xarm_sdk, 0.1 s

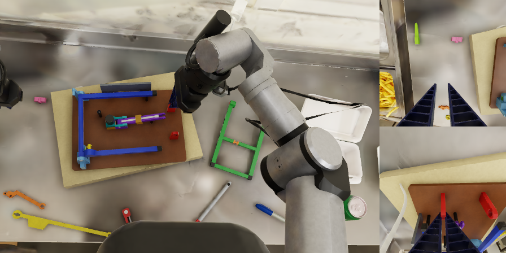R 476 -47 91, -4 26 -97, -99 -13 0, 8. L 423 356 147, 13 9 -99, 7 -99 -9, 22. Camera 142 10 878, 32 -13 -94, 1 -99 14
right.set_servo_cartesian([475.9, -47.2, 90.9, 179.9, 15.2, -82.3])
right.set_gripper_position(65)
left.set_servo_cartesian([422.7, 355.7, 146.7, -175.0, -8.1, 3.0])
left.set_gripper_position(182)

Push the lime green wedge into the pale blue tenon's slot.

right.set_servo_cartesian([476.0, -47.3, 90.9, 179.9, 15.1, -82.2])
right.set_gripper_position(0)
left.set_servo_cartesian([441.9, 385.3, 145.5, -174.1, -9.1, 2.9])
left.set_gripper_position(194)
